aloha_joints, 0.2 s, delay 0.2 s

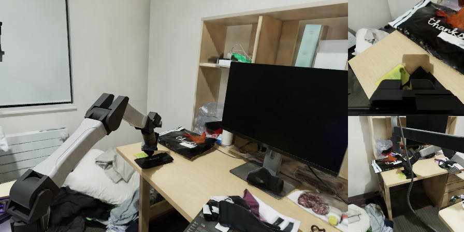R joints 41 153 121 -18 -11 -13, 453 421 18, 36 56 -75, 84 -53 0, 0. Camera 107 -491 509, 44 86 -27, 90 -44 7
[0.712, 2.666, 2.111, -0.312, -0.189, -0.227, 0.00]

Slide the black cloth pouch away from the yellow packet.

[0.627, 2.580, 1.953, -0.273, -0.251, -0.296, 0.00]
